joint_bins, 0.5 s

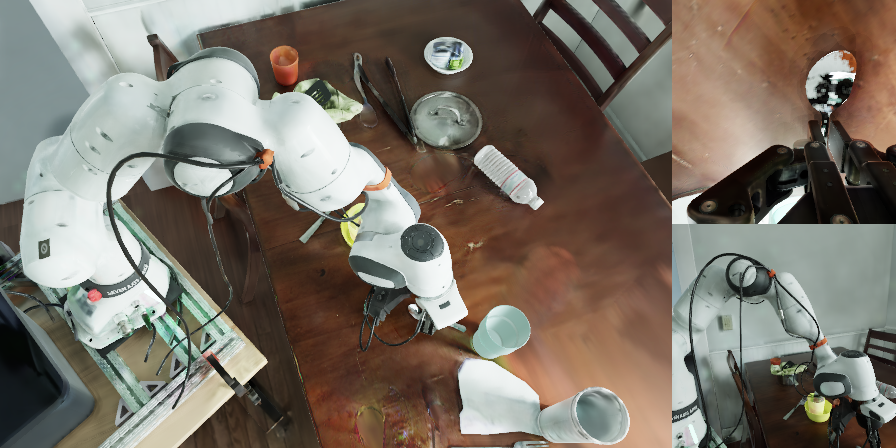R joints -33 42 -14 -114 23 168 2, 417 -506 19, 11 -23 -97, 90 43 0, 13. Camera 46 -565 1088, 31 31 -90, 72 -70 0

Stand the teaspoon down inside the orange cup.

143 104 114 115 124 113 136 0
